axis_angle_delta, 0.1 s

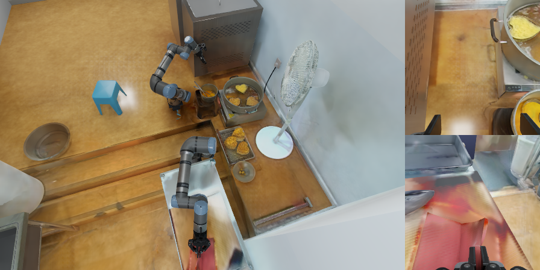R -166 -1169 131, -27 -72 -64, -96 28 9, 9. L 375 425 97, 50 1 -86, -2 -100 -2, 88. Camera -138 -1152 1495, 15 47 -87, 95 -30 0

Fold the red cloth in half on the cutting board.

right position: 1.8 -0.4 0.8; rotation: 0.21 0.98 0.00 4.3; gripper: 0.0
